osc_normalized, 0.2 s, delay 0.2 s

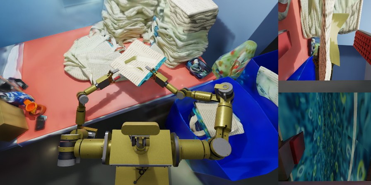R 640 -44 200, 70 72 0, 0 0 -100, 46. L 606 185 199, 63 -78 -5, 6 -2 100, 82. Camera -113 -5 1192, 47 2 -88, 1 -100 -2

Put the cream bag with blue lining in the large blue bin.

[0.000, 0.000, 0.000, 0.000, 0.000, 0.000, 0.96, -0.016, 0.013, 0.040, 0.002, -0.003, -0.002, -0.99]
